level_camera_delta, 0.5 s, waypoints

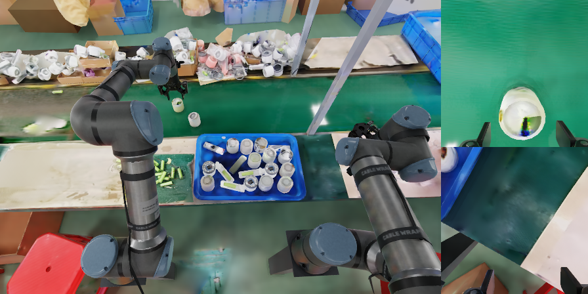R 493 802 380, 0 100 0, 84 0 55, 71. L -248 896 833, 1 100 -1, 100 -1 5, 71. Camera 975, -2 86 51, 100 2 0

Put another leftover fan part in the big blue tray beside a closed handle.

R500500500500500500501 L500543500500500500501
